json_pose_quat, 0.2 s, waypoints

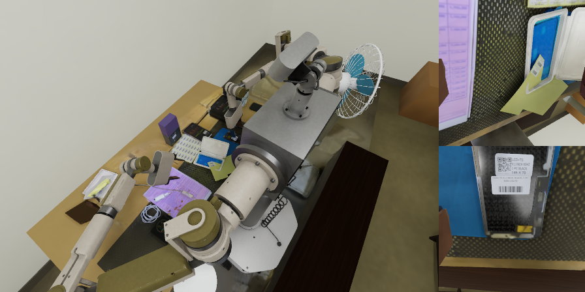R 312 -229 82, -20 -4 -98, 19 -98 0, 84. L 370 194 130, -6 -60 -80, 27 -78 56, 84. Camera -71 421 951, 37 -46 -81, -78 -62 0
{"right": {"position": [0.312, -0.229, 0.082], "rotation": [0.010, 0.990, 0.095, -0.103], "gripper": 0.084}, "left": {"position": [0.370, 0.194, 0.130], "rotation": [0.309, 0.941, 0.122, -0.073], "gripper": 0.084}}

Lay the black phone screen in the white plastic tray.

{"right": {"position": [0.303, -0.226, 0.047], "rotation": [0.010, 0.990, 0.096, -0.107]}, "left": {"position": [0.368, 0.195, 0.130], "rotation": [0.308, 0.940, 0.123, -0.076]}}
